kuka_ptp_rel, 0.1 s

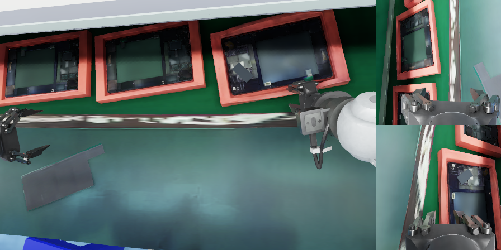R joints 33 30 -103 93 21 -7 -20, 535 -252 76, 39 31 -87, 88 15 45, 40. L joints 65 -14 -21 -112 6 14 51, 439 341 172, 44 -26 -86, -89 0 -45, 89. Camera 315 -184 853, 19 22 -96, 4 -97 -22

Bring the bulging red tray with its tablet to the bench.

R: PTP_REL {A1 -0.72, A2 0.84, A3 0.13, A4 -0.55, A5 0.36, A6 -0.04, A7 0.58}
R: GRIP(39.8)
